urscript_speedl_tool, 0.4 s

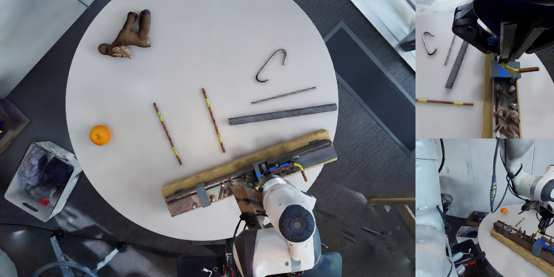R 165 894 -233, 1 100 1, 38 1 -93, 8. Camera 1100, -1 99 -13, 100 1 0

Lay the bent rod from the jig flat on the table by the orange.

speedl(in_tool([-0.119, -0.036, -0.004, 0.00, 0.00, -0.29]), a=5)
rq_move(254)
